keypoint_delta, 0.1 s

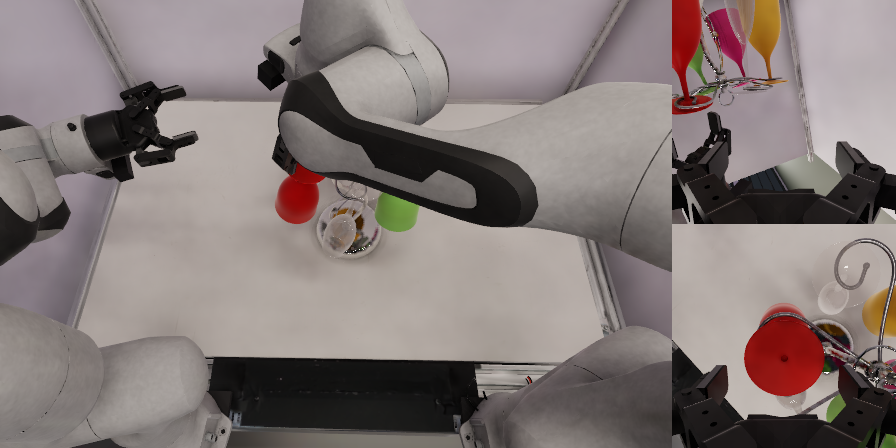R -43 569 458, -19 97 13, 69 4 73, 85. L -255 580 550, 95 -5 32, -32 -18 93, 85. Camera 947, 0 87 50, 100 1 0

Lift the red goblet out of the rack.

R498519502495498500502499505 L500500500
